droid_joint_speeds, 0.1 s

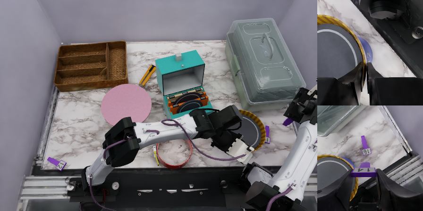R joints -36 57 74 -67 -1 -2, 183 -428 261, 53 -36 -77, -55 -84 1, 37. L joints -73 122 106 -35 29 55, 111 -230 133, -29 -67 -69, -72 63 -30, 4. Camera -156 38 956, 48 0 -88, -1 -100 -1

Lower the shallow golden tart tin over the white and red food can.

[0.00, 0.00, 0.00, 0.00, 0.00, 0.00, 1.00, 0.00, 0.00, 0.00, 0.00, 0.00, 0.00, 0.78]
